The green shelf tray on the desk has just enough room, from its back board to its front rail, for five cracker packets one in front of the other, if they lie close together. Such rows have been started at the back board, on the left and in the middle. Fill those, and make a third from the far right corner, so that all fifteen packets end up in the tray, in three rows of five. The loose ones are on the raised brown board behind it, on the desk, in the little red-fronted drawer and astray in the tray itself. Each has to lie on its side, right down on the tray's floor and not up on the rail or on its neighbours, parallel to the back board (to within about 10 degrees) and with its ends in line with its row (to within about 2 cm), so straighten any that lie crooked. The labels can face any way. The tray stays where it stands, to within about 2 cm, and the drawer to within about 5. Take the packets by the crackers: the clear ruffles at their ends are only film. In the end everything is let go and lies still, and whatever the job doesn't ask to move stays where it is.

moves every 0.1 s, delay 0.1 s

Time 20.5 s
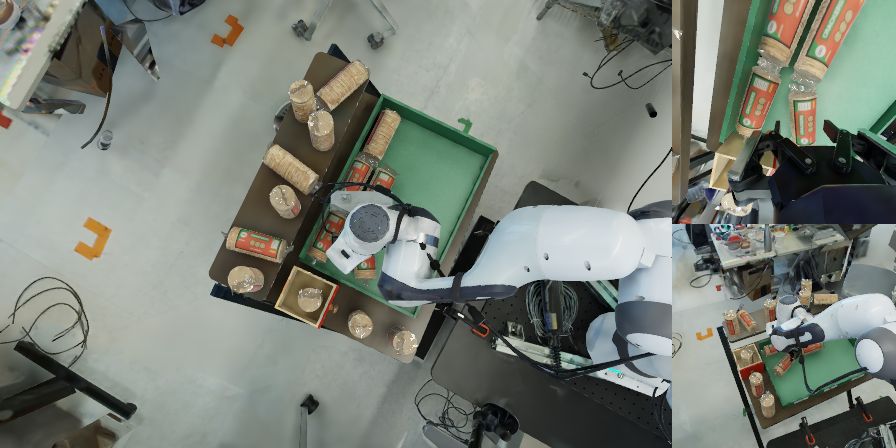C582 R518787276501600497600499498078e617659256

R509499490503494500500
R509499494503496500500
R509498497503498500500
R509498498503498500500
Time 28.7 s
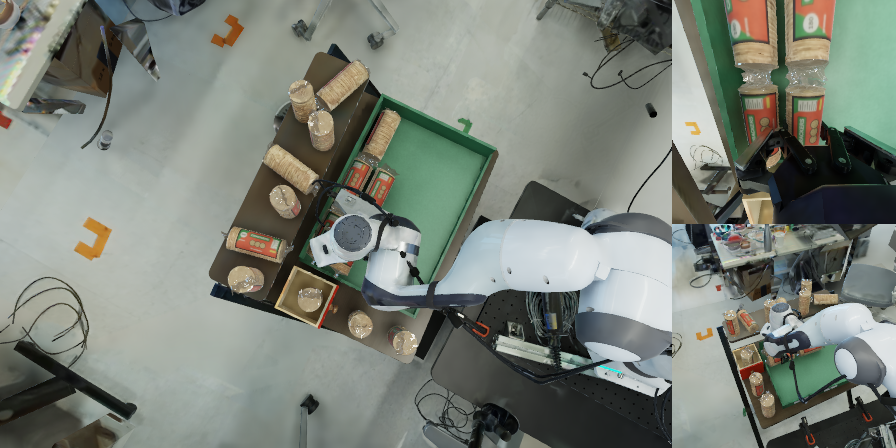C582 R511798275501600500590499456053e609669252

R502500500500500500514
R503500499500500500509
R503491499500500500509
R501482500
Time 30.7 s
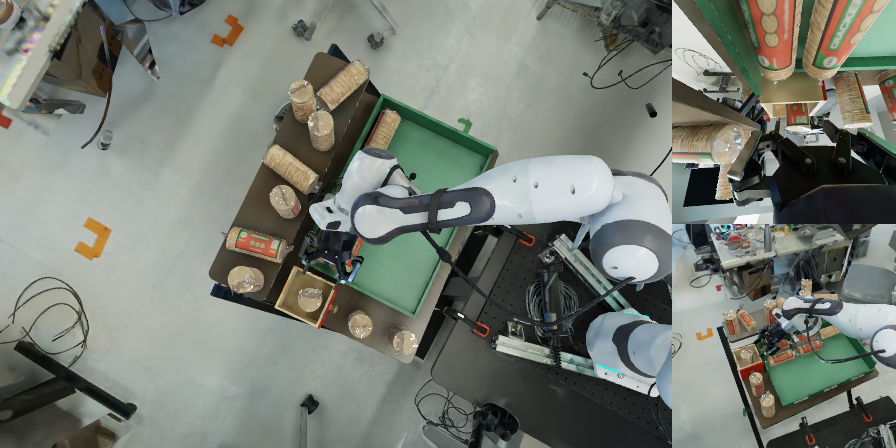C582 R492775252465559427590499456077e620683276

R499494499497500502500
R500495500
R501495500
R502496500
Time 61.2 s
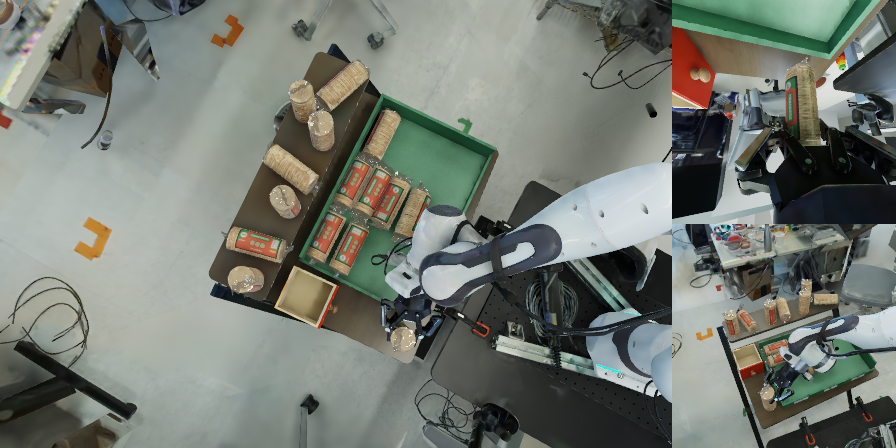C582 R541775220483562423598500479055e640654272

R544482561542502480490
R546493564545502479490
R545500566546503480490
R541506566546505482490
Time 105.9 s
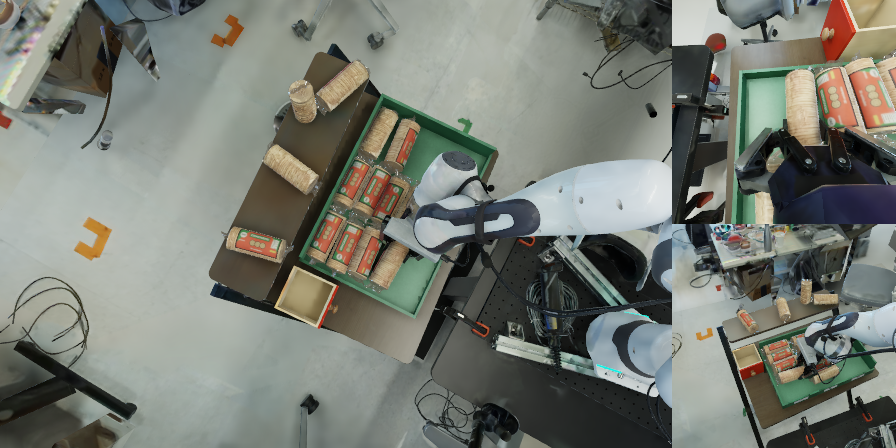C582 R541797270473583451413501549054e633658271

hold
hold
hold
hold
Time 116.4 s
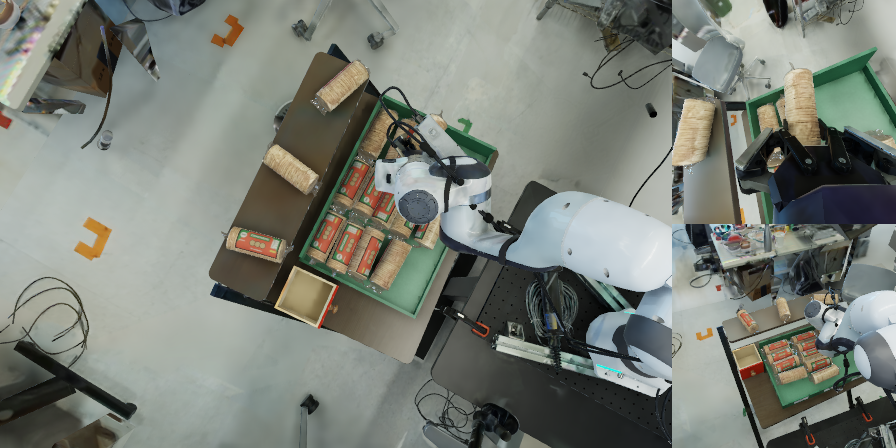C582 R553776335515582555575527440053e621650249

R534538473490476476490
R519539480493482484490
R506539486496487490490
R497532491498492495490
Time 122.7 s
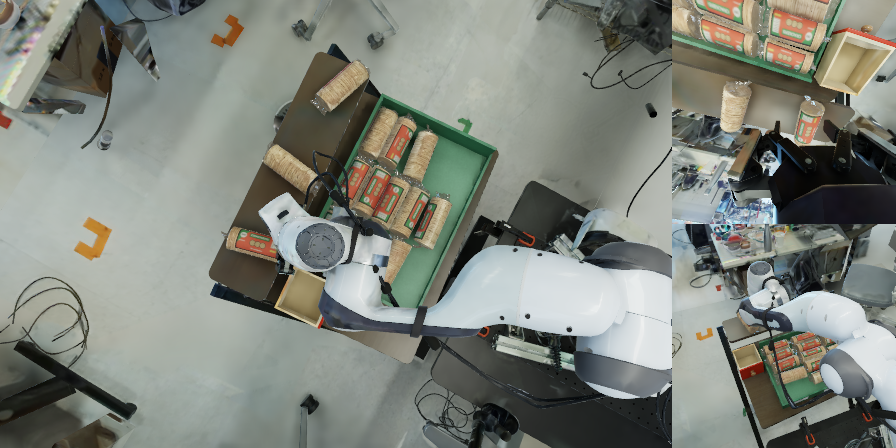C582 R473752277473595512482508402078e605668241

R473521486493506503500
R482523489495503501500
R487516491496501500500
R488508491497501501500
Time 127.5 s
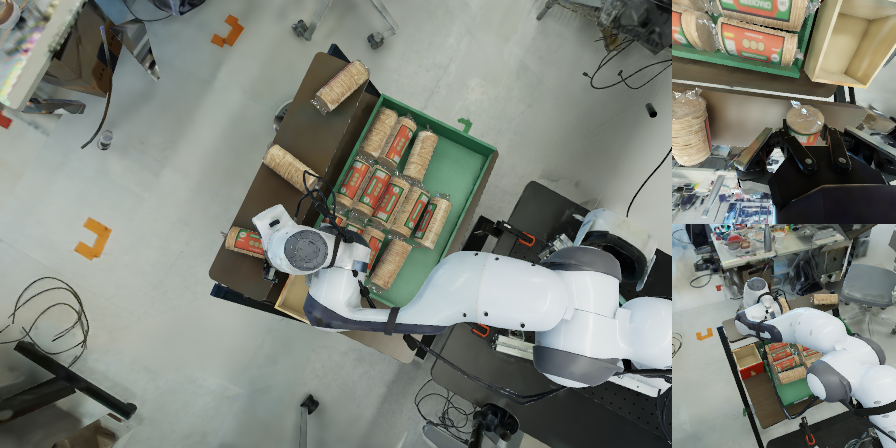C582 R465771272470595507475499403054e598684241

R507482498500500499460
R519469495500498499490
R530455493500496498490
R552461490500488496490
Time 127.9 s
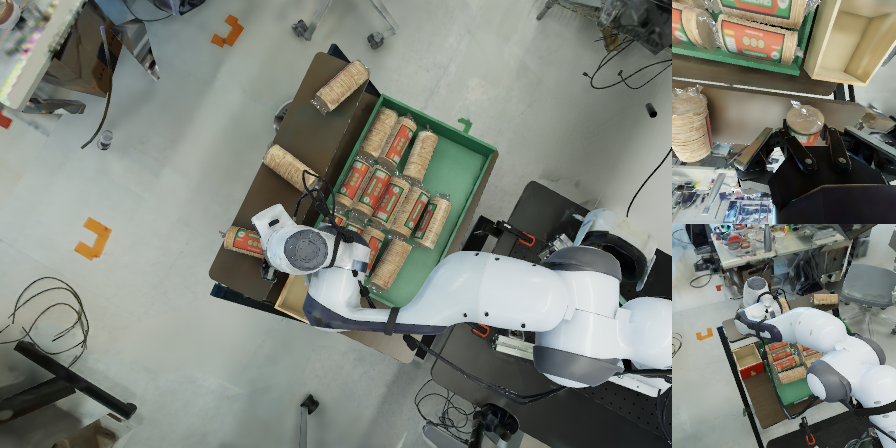C582 R464769272469595507475499403053e599682241

R572473488500480495490
R591492485500473494490
R603506483499469493490
R610513479499466493490
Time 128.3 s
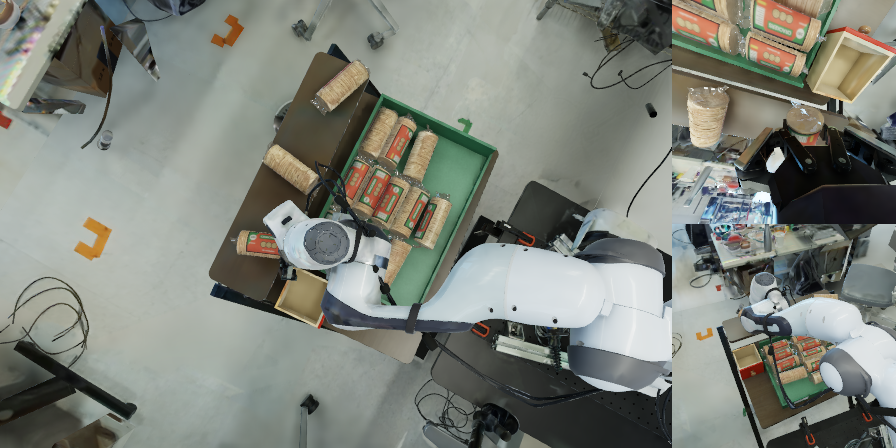C582 R473763272470595505489502401053e604669243

R612513476499465494490
R611511475499464496490
R610510474499464498490
R611510474499464498490
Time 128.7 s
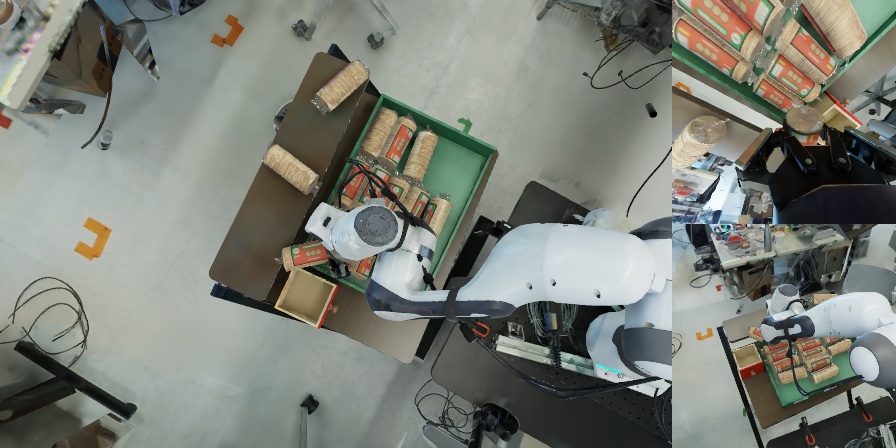C582 R501771271476597493527500404053e618654250

R609511475499464499490
R607510477499464500490
R605510478499464502490
R601510479500466503490
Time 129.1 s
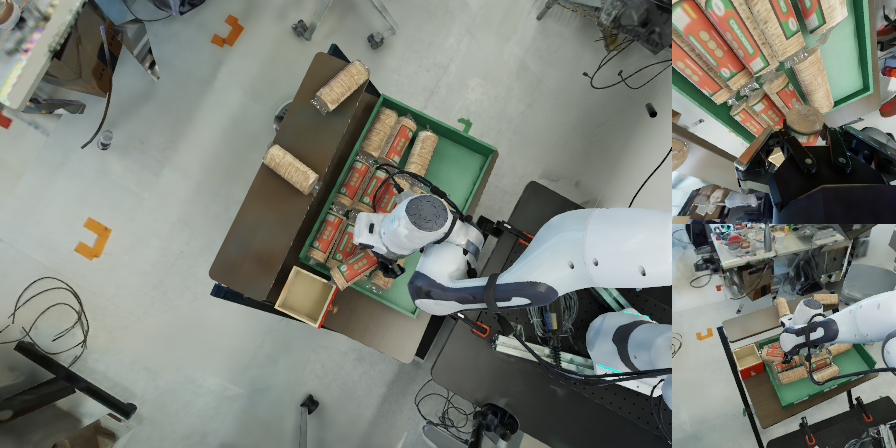C582 R527777267480596482559497419053e631646255

R598510480500467503490
R586514482501471503490
R574517484501474502490
R549524489502482502490
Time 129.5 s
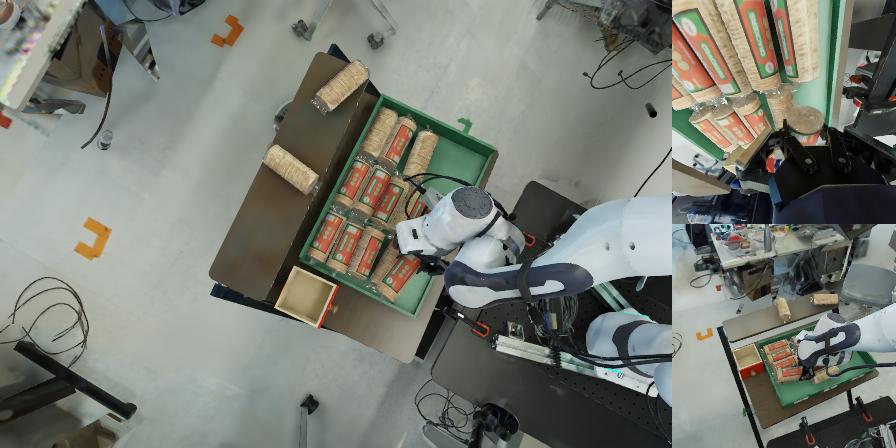C582 R550783265483595473581498441053e641642258

R529529492502488501490
R512529493501492500490
R504529494501494500490
R498524495501496500490
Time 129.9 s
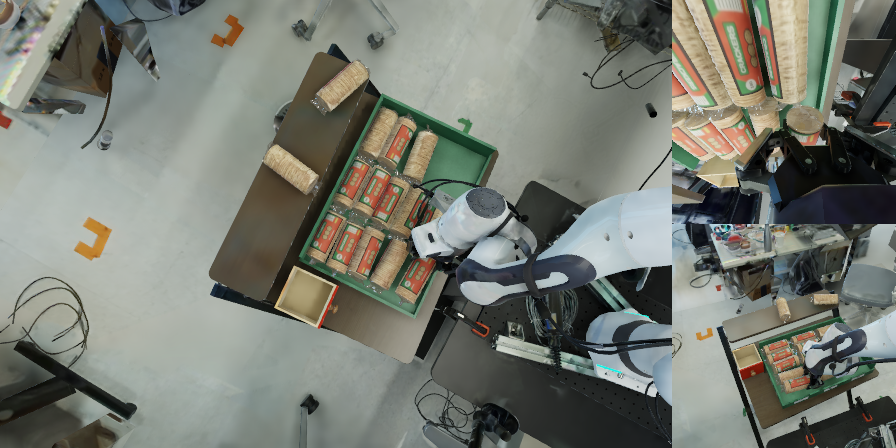C582 R557790265484595472586499450053e642643261

R494518496501497500490
R493511497501497499490
R492507497502497499490
R493503497502497499490
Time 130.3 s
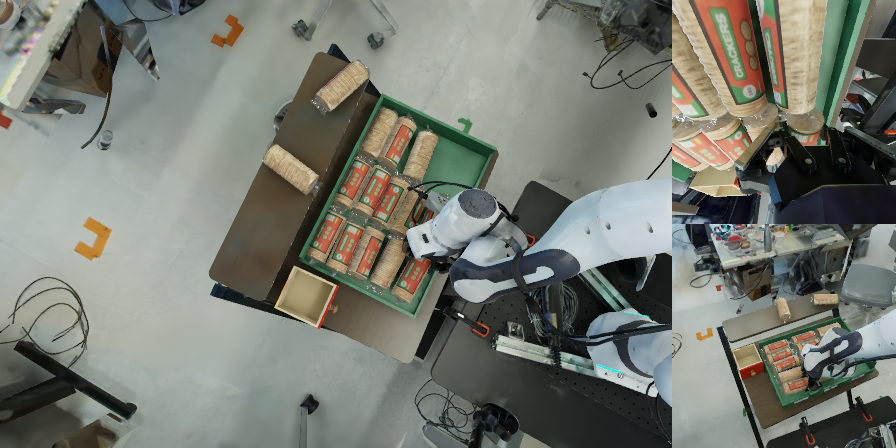C582 R555797265484594471587499451053e638648266

R494501496502498499490
R497499496
R501498495
R503498495
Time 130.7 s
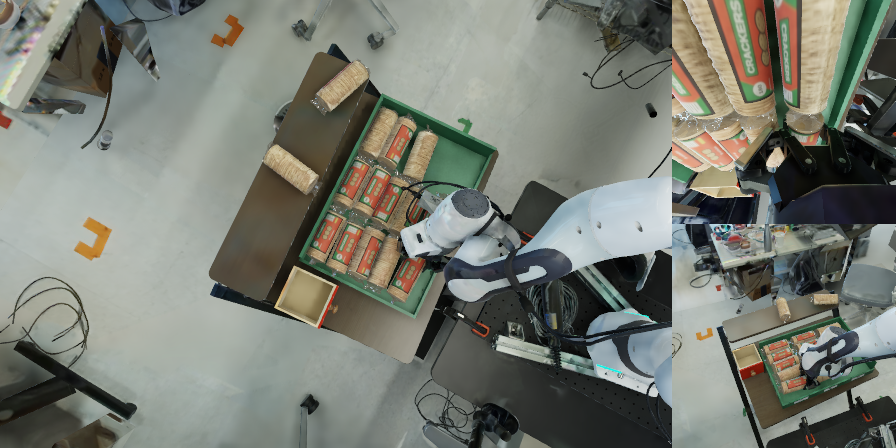C582 R553798266484595471588500452053e636650266

R503498495
R503497495
R503497495
R503497495
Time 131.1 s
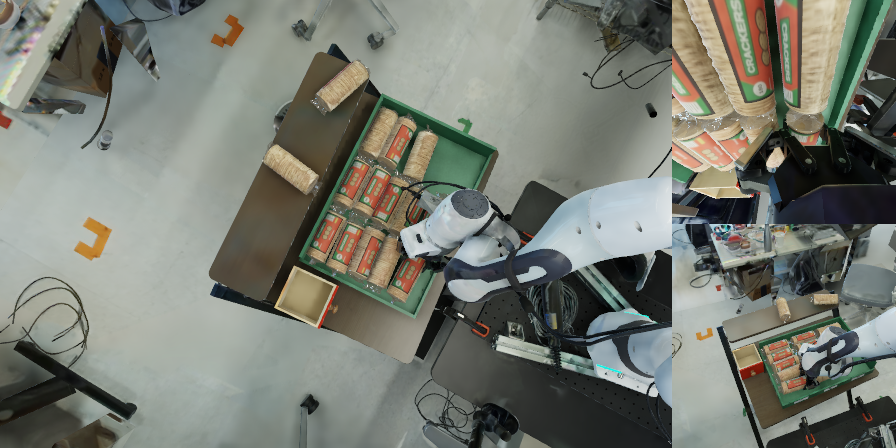C582 R552799265485595472588500452053e636650266

R503497496
R504497498
R505497499
R505497500
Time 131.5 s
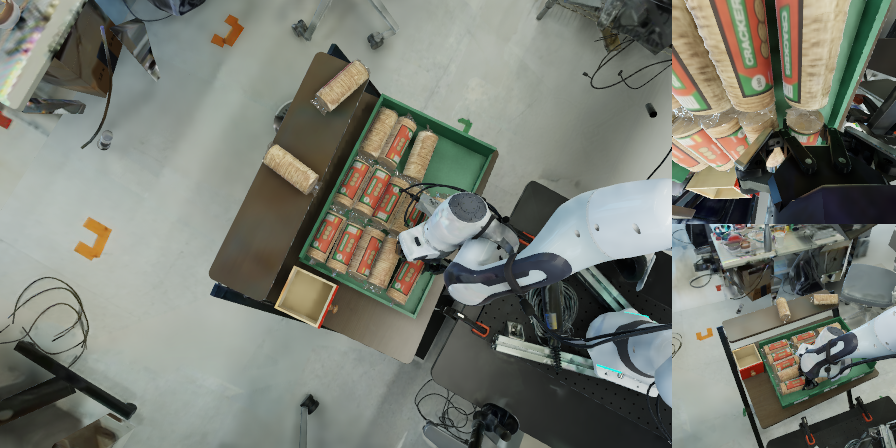C582 R552799264485595472588500453053e636650266

R505497500
R505497500
R505498500
R504499500
R503499500
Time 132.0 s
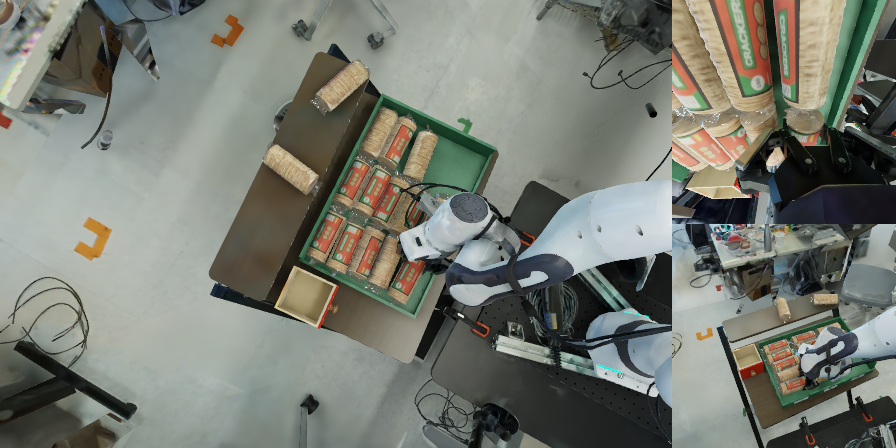C582 R553798264485595473588500453053e636649265

hold
hold
hold
hold
R501501499499500500514
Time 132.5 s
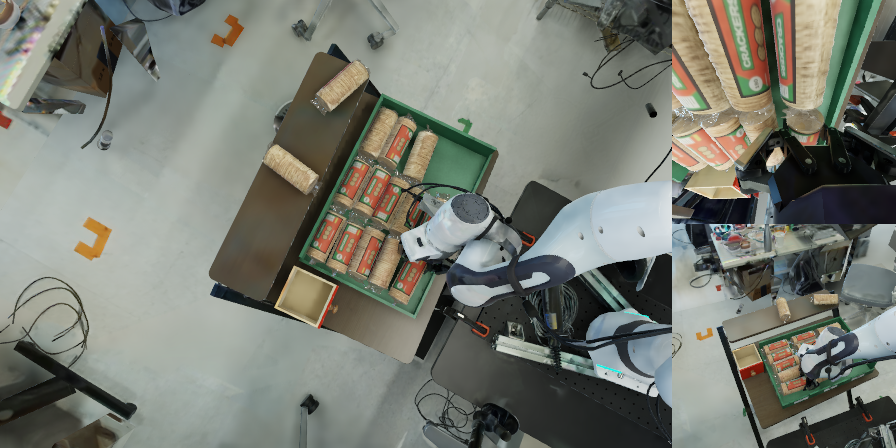C582 R553798264486595473588500453053e636649265

R502500499499500500509
R502491499499500500509
R501482498
R496464501500503499500
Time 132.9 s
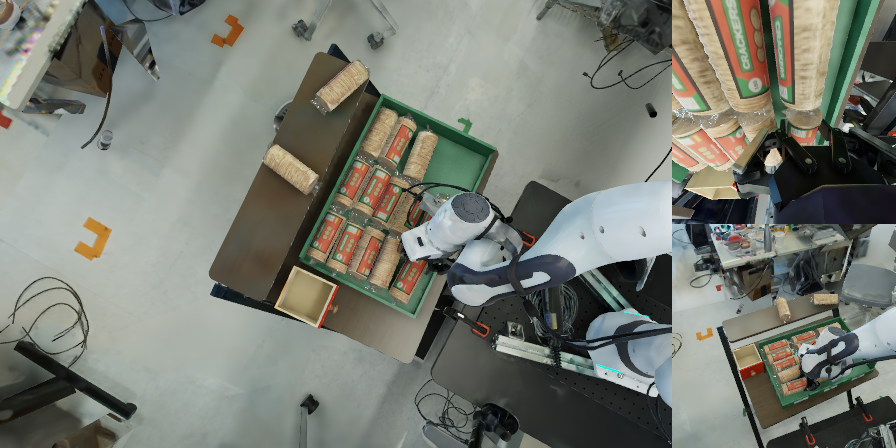C582 R554797265486595473588500453062e637648264

R491450504500507499500
R476447514501517497515
R463450523502526495515
R451458530502533495513
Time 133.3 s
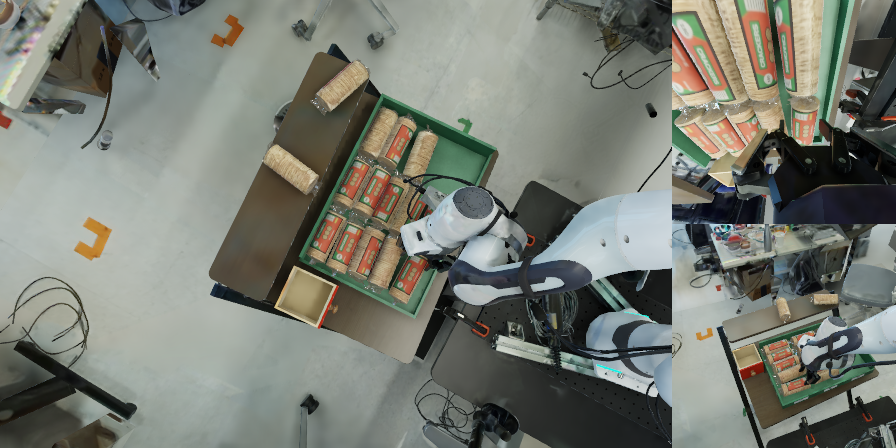C582 R551785268486596476583499445069e640642259

R443465533501537495500
R439472535501538496500
R438476538501539496500
R438479540501539497500
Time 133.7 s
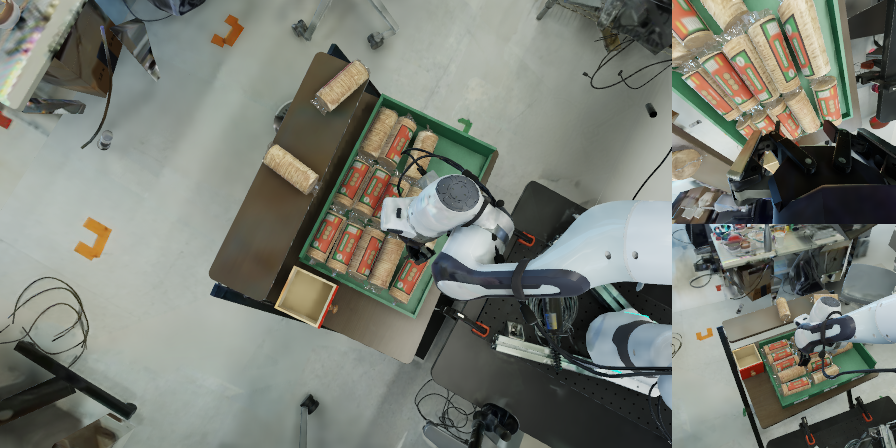C582 R538773276483597484561498421077e638640253

R437483541501539497500
R435487542501539498500
R434491543501539499500
R432496543500539500500
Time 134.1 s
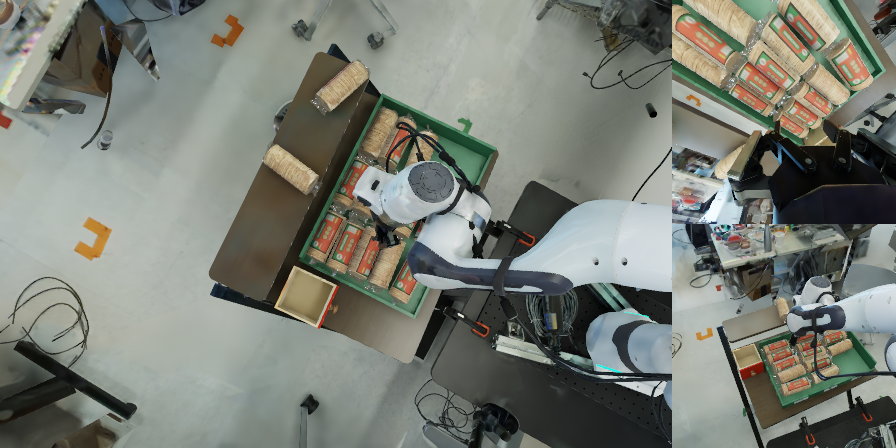C582 R521760289480598496519500402077e631643250

R431500544500540501500
R430505545500539502500
R430510546501538502500
R434515543501534503500
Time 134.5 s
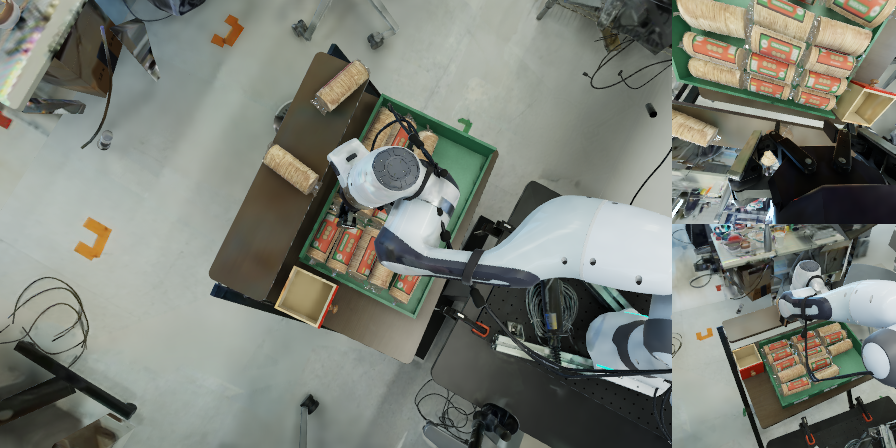C582 R505754300478597505478500402077e621651250

R438519539502531503500
R447522532502524502500
R455523527502519502500
R464522520501513501500
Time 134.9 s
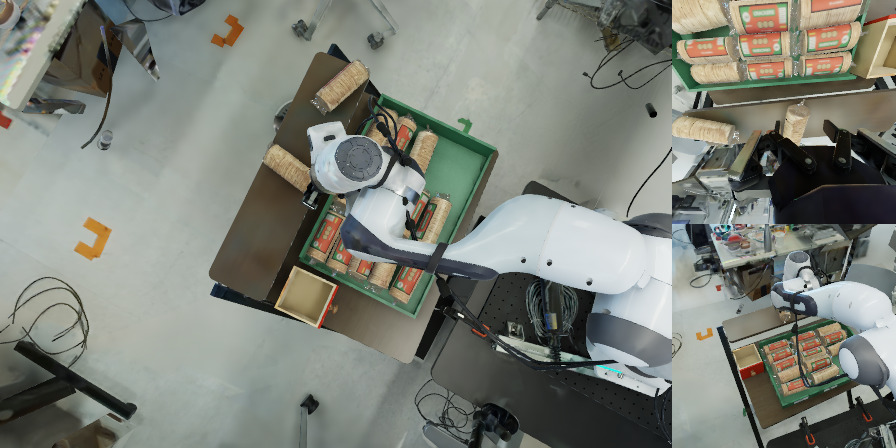C582 R491752310477597513449499414077e611664251

R472521516501510501500
R480520511501506500500
R486520506
R490520503
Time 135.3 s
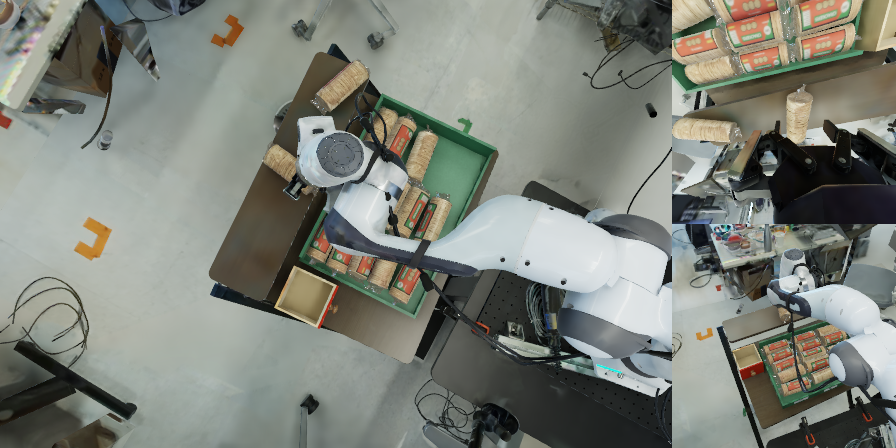C582 R484753314477596515440499420077e606673252

R493519501
R494519500
R495519500
R495518500
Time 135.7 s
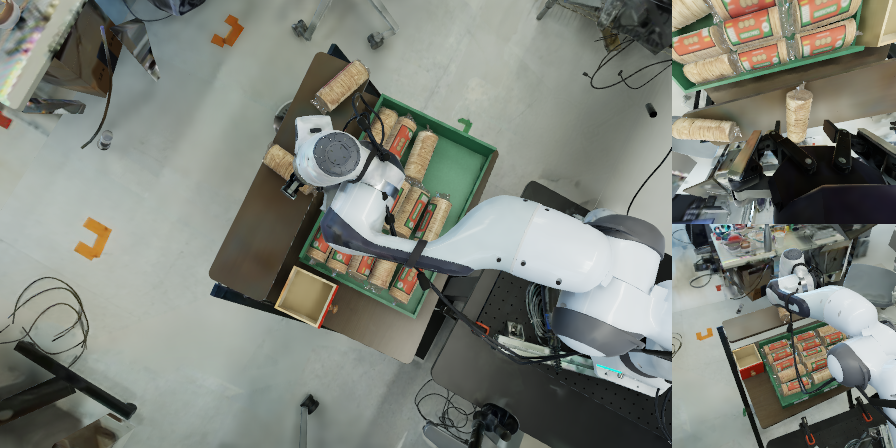C582 R484753315477596516439499421077e606676253

R496514501
R497508501
R499502502
R500497501
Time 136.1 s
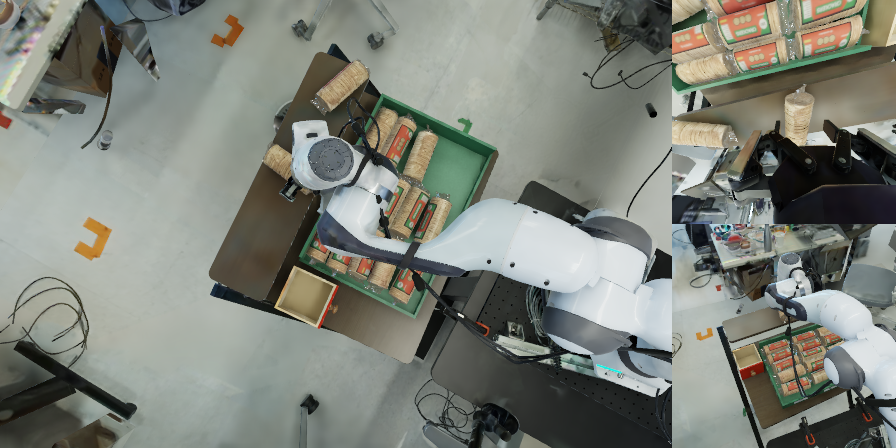C582 R482759314478596516440500420077e604680253

R501496500
R502497500
R503499499
R503500499
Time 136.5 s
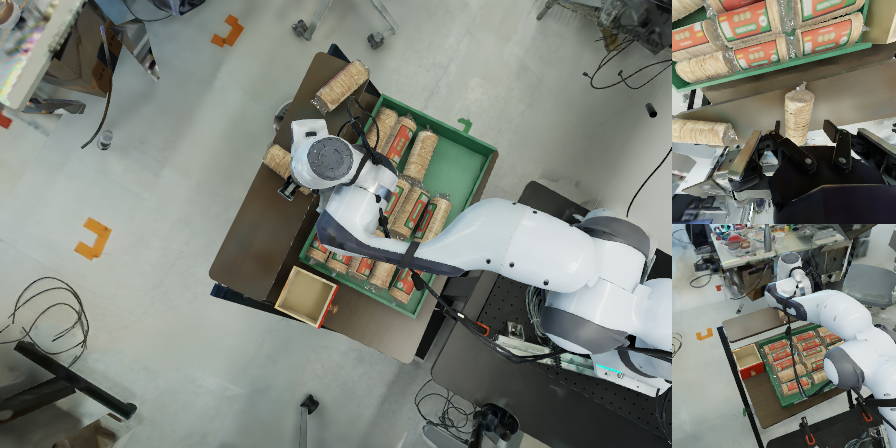C582 R482758315478596517440500420077e604681253

R503500499
R503500499
R503500499
R503500499
R503500499
R502500499
R502499499
R502498500
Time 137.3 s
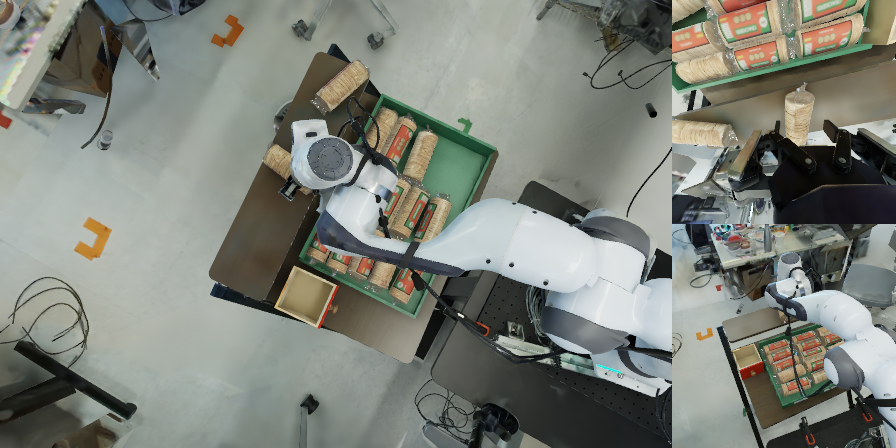C582 R482759315478596516440500420077e604681253

R501498500
hold
hold
hold
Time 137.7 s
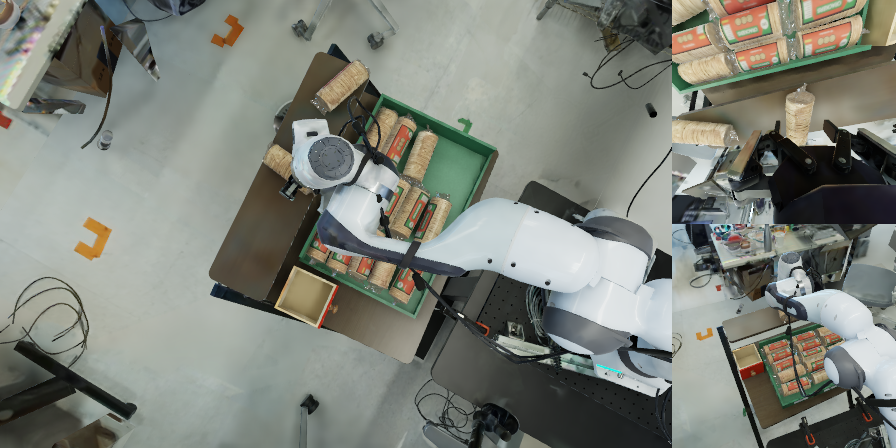C582 R483758315479596516439500420077e604680253

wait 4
R499509500
R499519500
R499529500
R497536500
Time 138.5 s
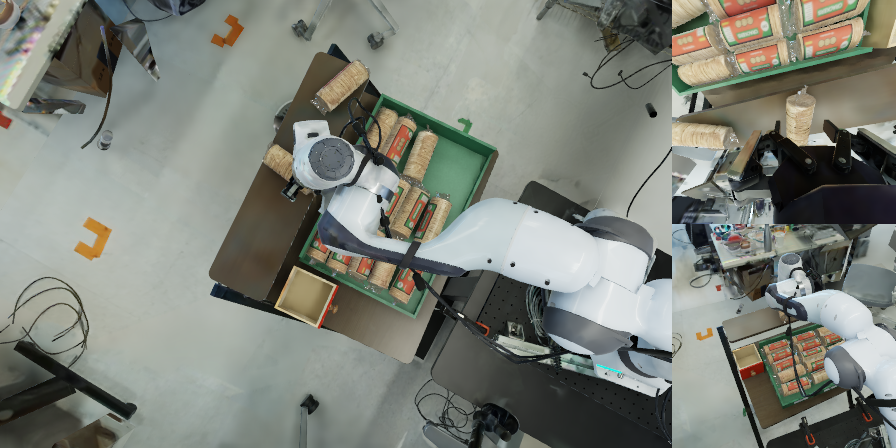C582 R483759314479596516439500420077e604680253

R496534501
R495531502
R494520503
R493512504
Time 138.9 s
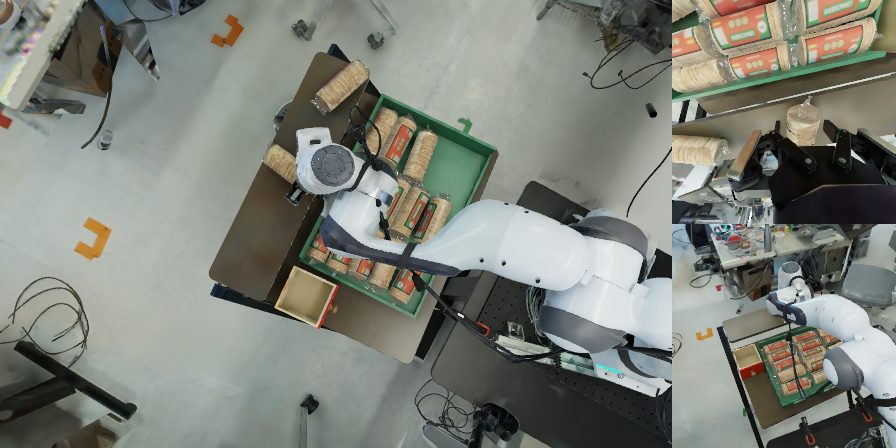C582 R484769313480597515440500420077e603682253

R493506504
R493503504
R493503504
R493503504
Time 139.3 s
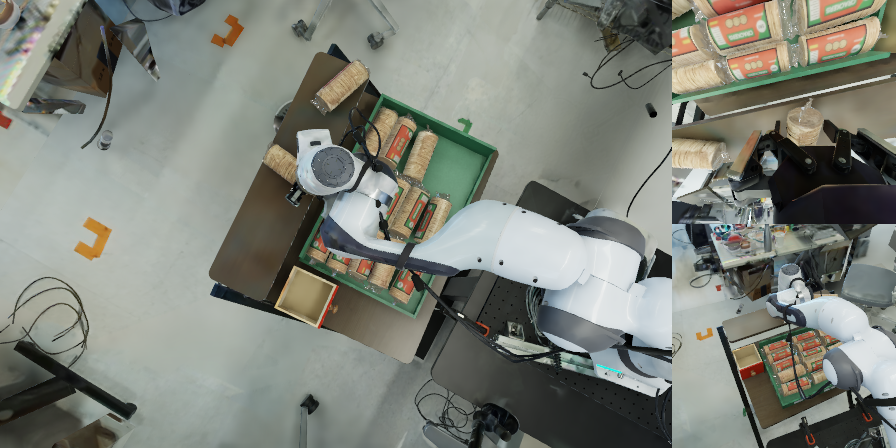C582 R484770313480597515440500420077e603683253

R494503504501500502460
R495503503501500501460
R496503502500500501460
R497502501500500501460
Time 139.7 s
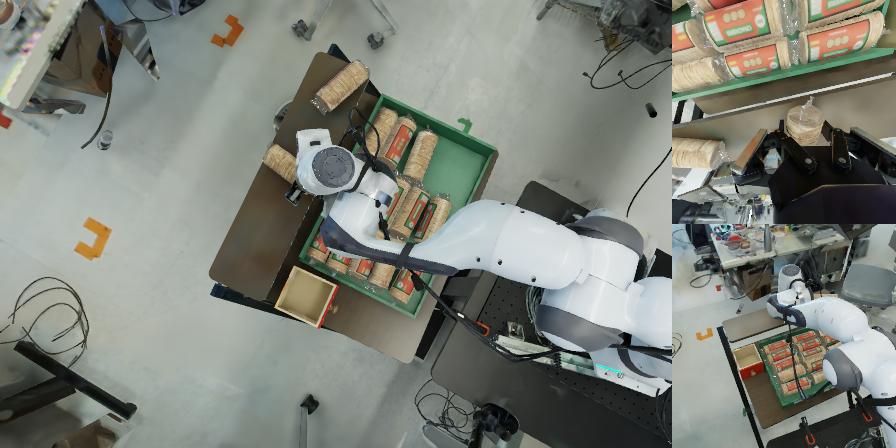C582 R483771314479596516440500420065e603683253

R498500501500500500460
R499501500500500500460
R502491498500500500460
R506482495500500500460
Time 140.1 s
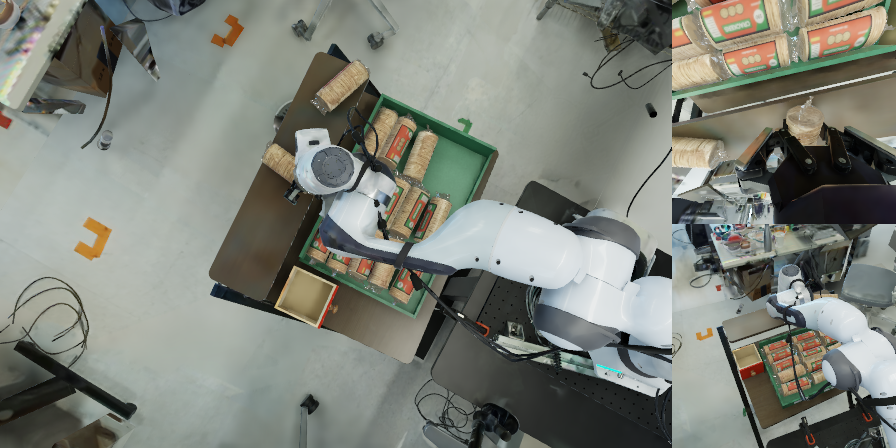C582 R482771315478596516440500420053e603684253

R517465491499502500490
R528449487499504499490
R550451486498512498490
R570460486497519497490
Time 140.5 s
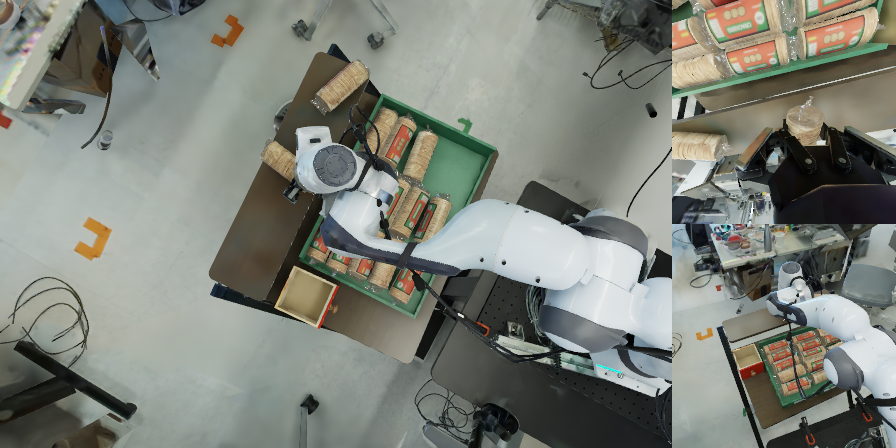C582 R483765314477596517438499421053e604680253

R589484489496526496490
R602504492496531495490
R608518494496535495490
R610523494497536496490
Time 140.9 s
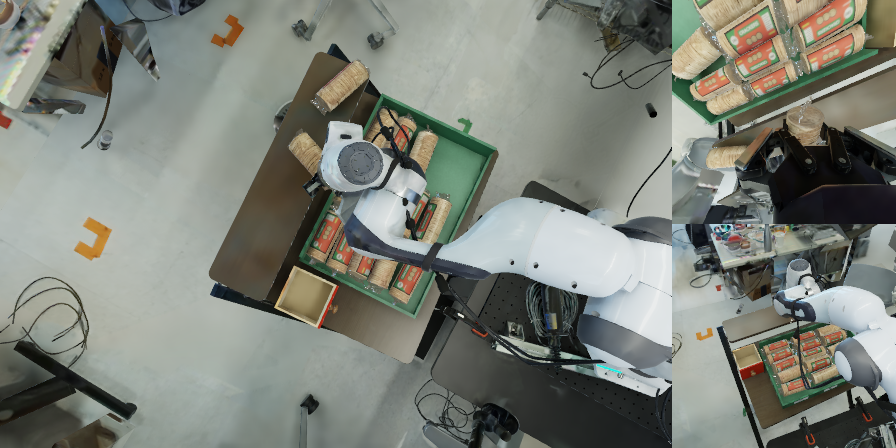C582 R497760315481597518424498435053e610664250

R609522493498537497490
R607519492499537498490
R606517491499537499490
R604516491500537499490
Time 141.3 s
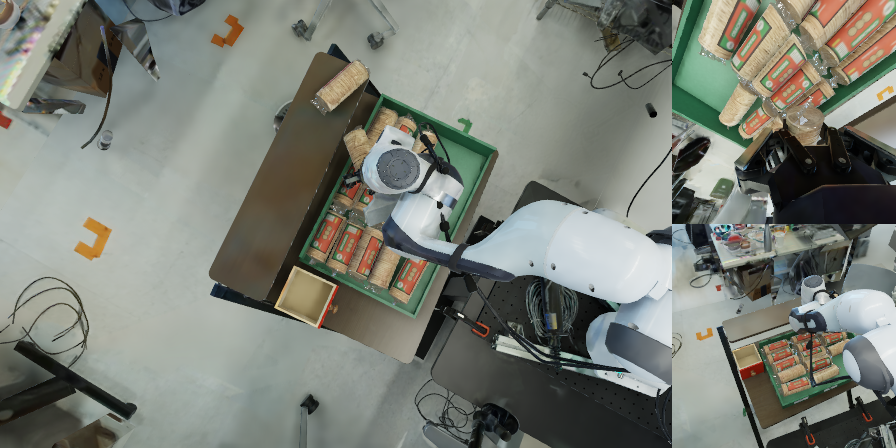C582 R522770318492597521406500465053e616655247

R603516491501537500490
R601516491501537500490
R597516491502536501490
R593515490502534501490
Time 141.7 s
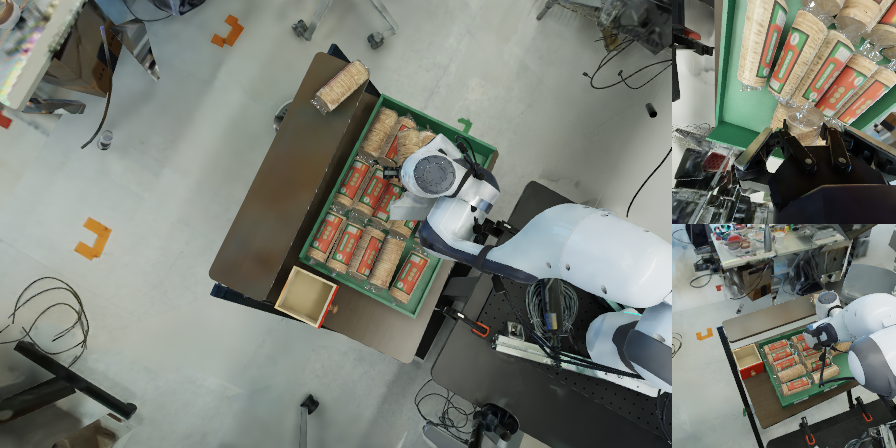C582 R548779320502597524400502500053e620649244

R578519491502529502490
R564524491502525502490
R540526492501518502490
R522528495501512501490
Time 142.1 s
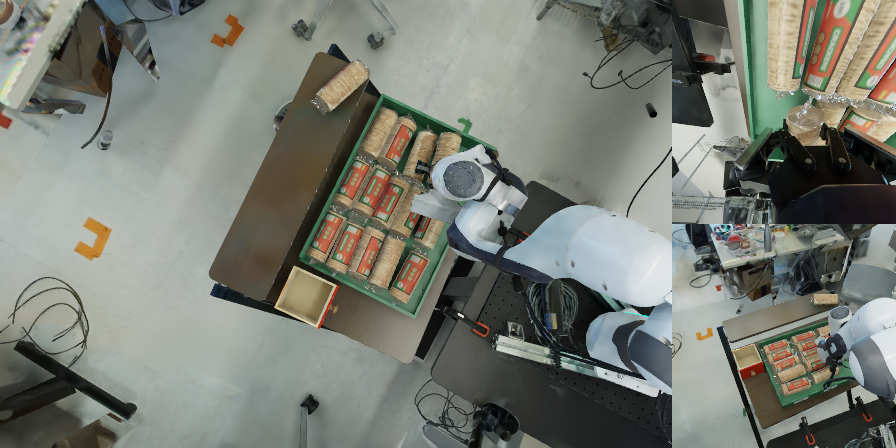C582 R570788321509596526405501531053e621648242

R510524497500507501490
R504521499500505501490
R501514499499505501490
R501509500499505502490
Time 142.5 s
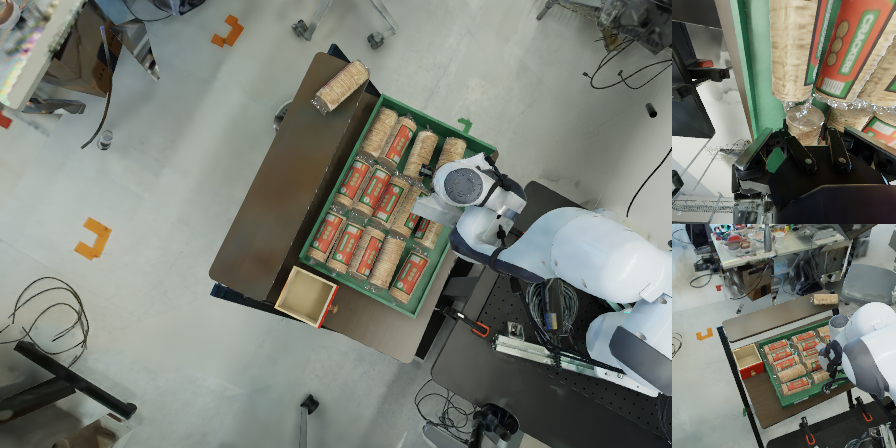C582 R572796321511596527406501535053e617651243

R498504502499505502490
R496502503499504502490
R494500504499504502490
R493498504498504502490
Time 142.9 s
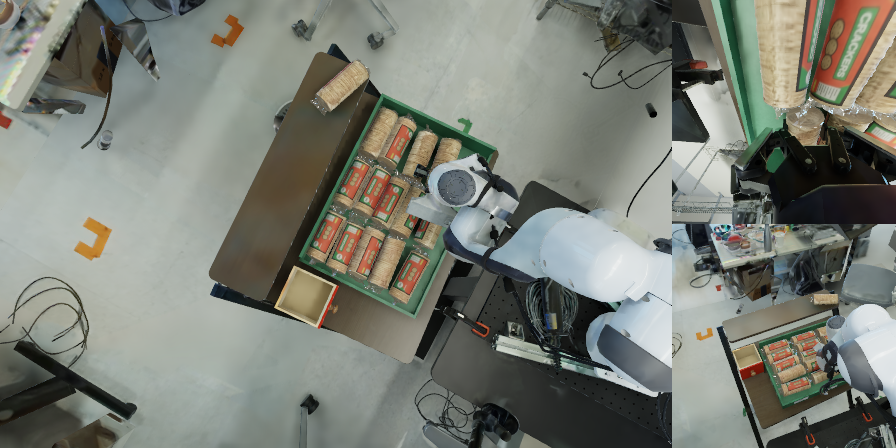C582 R570798322511596527407501536053e615654244

R494498503498505501490
R497497502498505501490
R502497500497505500490
R505497499497505500490
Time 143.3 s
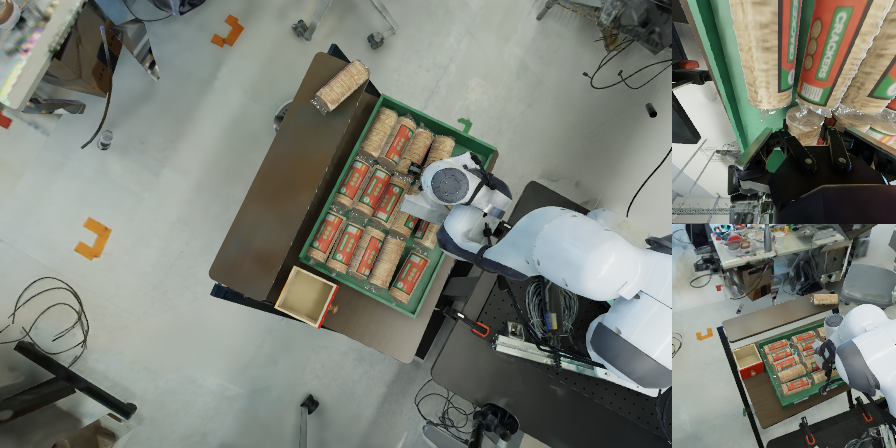C582 R566799323510595528406499535053e614656244

R505497499497504500490
R505496499498504500490
R505496498498504501490
R505496498498504501490
